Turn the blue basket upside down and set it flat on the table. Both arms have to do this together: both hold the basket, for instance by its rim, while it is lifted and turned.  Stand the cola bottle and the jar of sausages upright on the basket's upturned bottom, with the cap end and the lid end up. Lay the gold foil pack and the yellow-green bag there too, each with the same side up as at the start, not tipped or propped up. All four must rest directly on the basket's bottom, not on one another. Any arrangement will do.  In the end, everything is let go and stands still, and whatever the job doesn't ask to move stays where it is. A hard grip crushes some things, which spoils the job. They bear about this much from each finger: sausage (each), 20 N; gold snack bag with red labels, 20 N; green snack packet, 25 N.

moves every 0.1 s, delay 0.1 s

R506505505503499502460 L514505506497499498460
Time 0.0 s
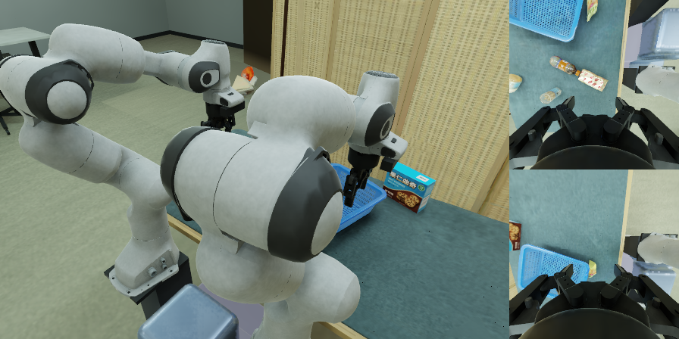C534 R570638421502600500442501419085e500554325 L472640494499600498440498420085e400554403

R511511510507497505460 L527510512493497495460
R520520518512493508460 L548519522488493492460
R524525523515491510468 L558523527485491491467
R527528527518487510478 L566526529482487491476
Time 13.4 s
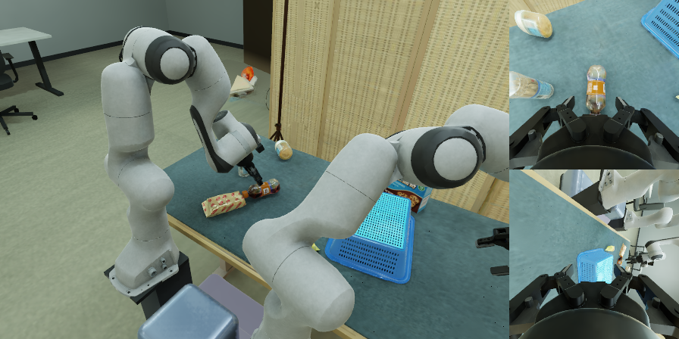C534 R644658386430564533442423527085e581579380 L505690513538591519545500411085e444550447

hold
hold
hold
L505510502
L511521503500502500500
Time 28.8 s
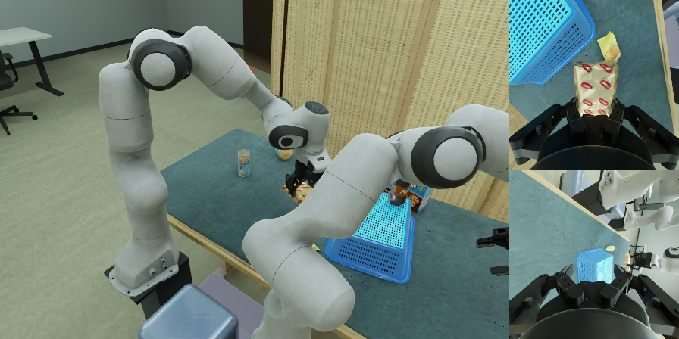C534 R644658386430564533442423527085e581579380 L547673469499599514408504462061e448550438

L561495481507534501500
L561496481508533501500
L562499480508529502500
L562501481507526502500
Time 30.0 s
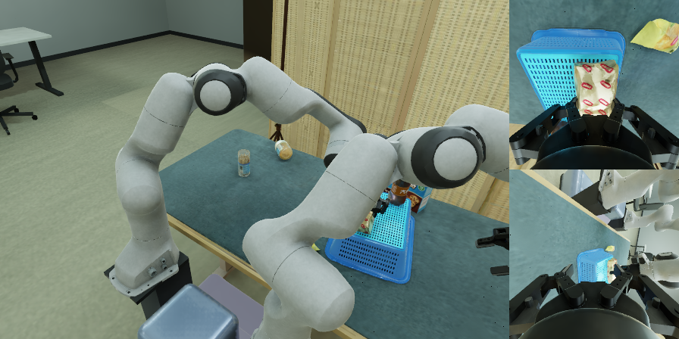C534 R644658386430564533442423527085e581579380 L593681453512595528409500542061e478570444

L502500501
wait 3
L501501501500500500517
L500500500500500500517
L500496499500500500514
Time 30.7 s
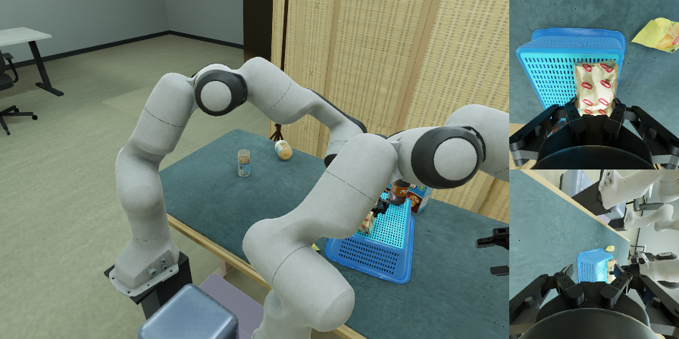C534 R644658386430564533442423527085e581579380 L593681453513595528409500542068e479570444

L499493498500500500506
L497484495
L494477493
L484469489497492499500
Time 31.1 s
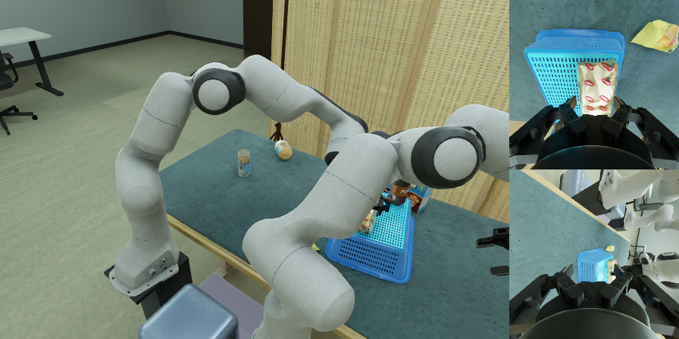C534 R644658386430564533442423527085e581579380 L594677452513595528409500542078e477568443

L476467487494484498500
L461480489491477497500
L452495491490471496500
L449510494489469497500
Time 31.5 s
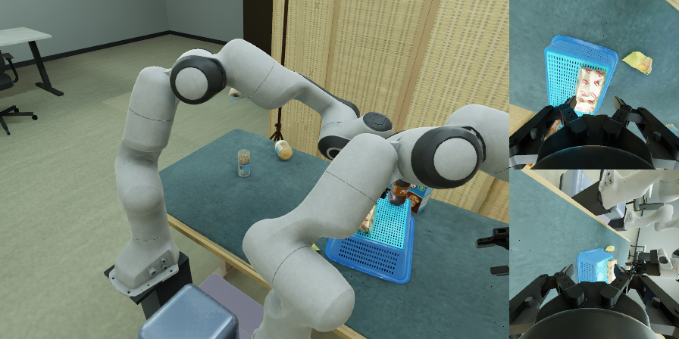C534 R644658386430564533442423527085e581579380 L583666447510597523401507514078e467560440

L454513495490469497500
L458515496490468498500
L458517497491467498500
L458521497491468500500
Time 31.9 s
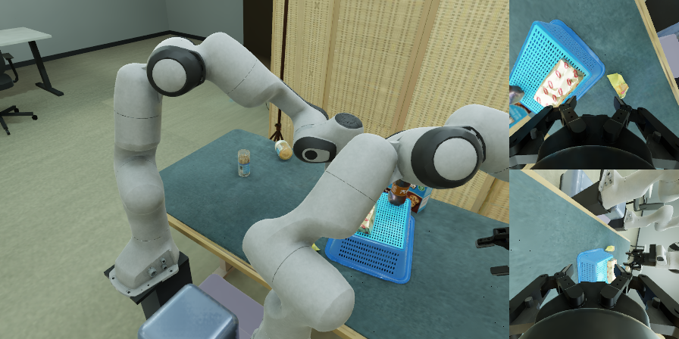C534 R644658386430564533442423527085e581579380 L564672445505599512407509464078e456553437

L459523497492469501500
L466528497494473501500
L472530498495477500500
L484527498496485500500
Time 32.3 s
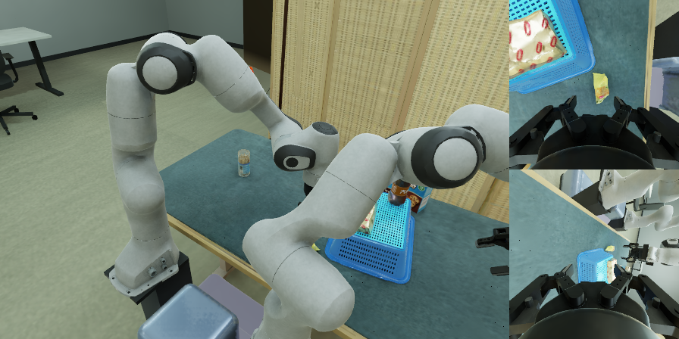C534 R644658386430564533442423527085e581579380 L548682445501600503432502427078e452552437

L493522499498491501500
L499511499499496501500
L500503499
hold
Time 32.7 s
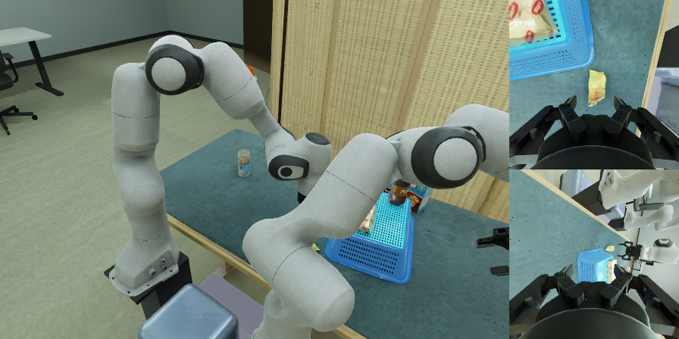C534 R644658386430564533442423527085e581579380 L545690444500600500441500419078e455553438

hold
hold
hold
L499511499500501500494
L499523499500502500494
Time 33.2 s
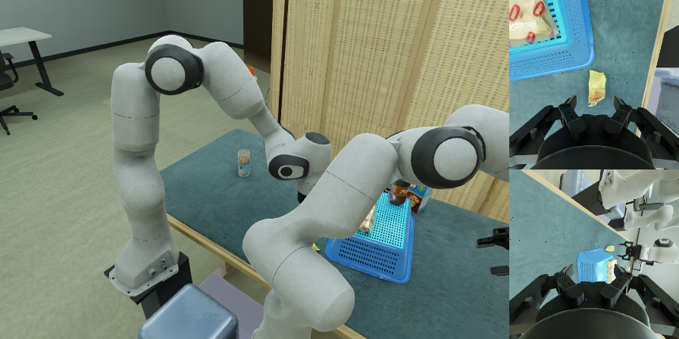C534 R644658386430564533442423527085e581579380 L545690444500600500440499420077e456553439

L501537499
L502541500
L503531500
L503522500
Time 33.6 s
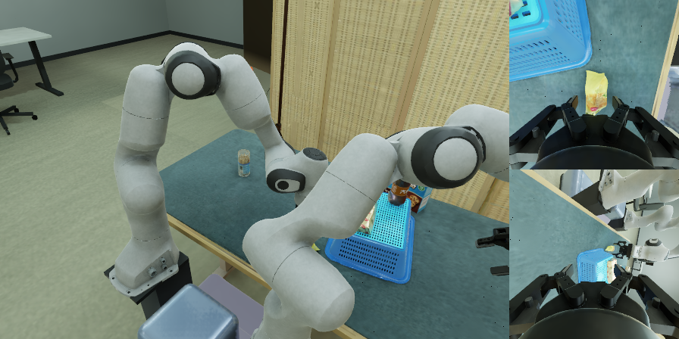C534 R644658386430564533442423527085e581579380 L544704444499600499439499421072e464558443

L502511501
L501508501
L501504500
L502502499
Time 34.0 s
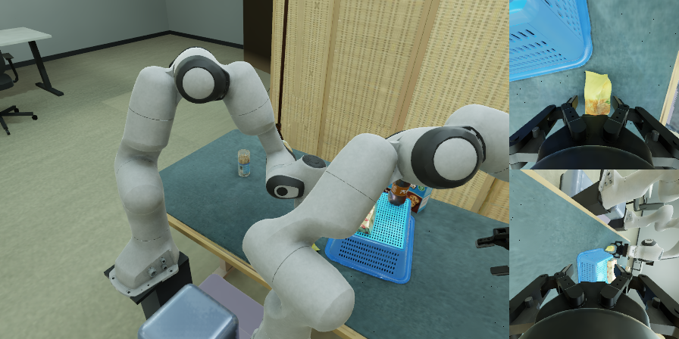C534 R644658386430564533442423527085e581579380 L545709444499600499439499421072e468561444

L502501499
hold
hold
hold
hold
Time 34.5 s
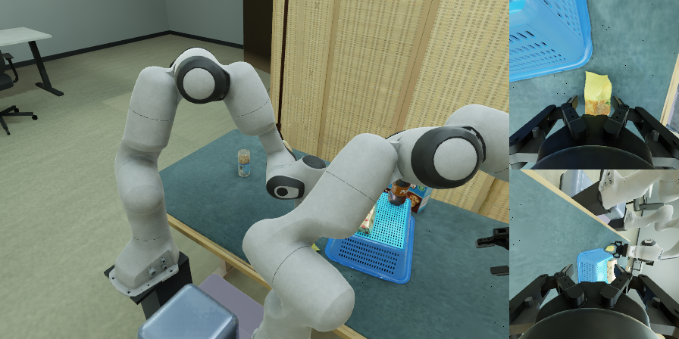C534 R644658386430564533442423527085e581579380 L545709444500600499439499421072e468561444

hold
hold
L500500500500500500468
L500499500500500500468
